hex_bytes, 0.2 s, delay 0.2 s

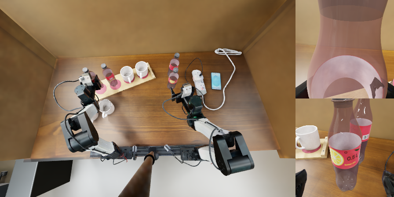R 169 721 338, -30 23 92, 95 0 31, 93. L -391 711 414, -15 21 97, 99 0 16, 59. Camera 879, -3 94 34, 100 4 0

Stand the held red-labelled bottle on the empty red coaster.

8008008008008008000008047FF7FC7FD7F77FDCFE
